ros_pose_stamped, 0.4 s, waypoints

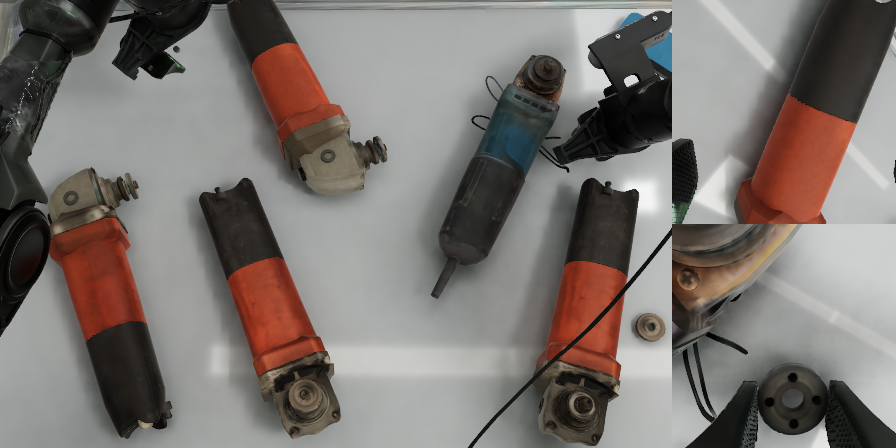R 446 -284 42, 33 17 -93, 46 -89 0, 29. L 501 144 172, 28 -15 -95, 70 -64 31, 84. Camera 3 2 886, 37 1 -93, -1 -100 -1
right_pose: {position: {x: 0.4460, y: -0.2839, z: 0.0415}, orientation: {x: -0.954, y: -0.233, z: -0.184, w: 0.044}}
right_gripper: {position: 0.0292}
left_pose: {position: {x: 0.5011, y: 0.1435, z: 0.1715}, orientation: {x: 0.900, y: 0.405, z: 0.098, w: 0.128}}
left_gripper: {position: 0.0840}

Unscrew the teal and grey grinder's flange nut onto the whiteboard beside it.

right_pose: {position: {x: 0.4436, y: -0.2818, z: 0.0241}, orientation: {x: -0.955, y: -0.232, z: -0.179, w: 0.041}}
right_gripper: {position: 0.0003}
left_pose: {position: {x: 0.5037, y: 0.1460, z: 0.1708}, orientation: {x: 0.894, y: 0.415, z: 0.094, w: 0.138}}
left_gripper: {position: 0.0853}
